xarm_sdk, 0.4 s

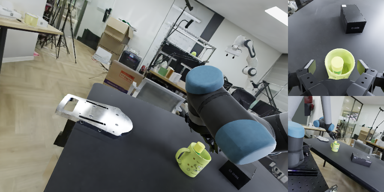R 477 247 147, 52 -57 -64, -73 -68 1, 85. Camera 6 495 339, 94 2 -33, 18 -86 48
arm.set_servo_cartesian([476.8, 246.6, 146.6, 179.5, -50.5, -46.6])
arm.set_gripper_position(849)

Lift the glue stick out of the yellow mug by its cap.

arm.set_servo_cartesian([482.3, 238.3, 130.5, 179.7, -49.3, -46.7])
arm.set_gripper_position(570)
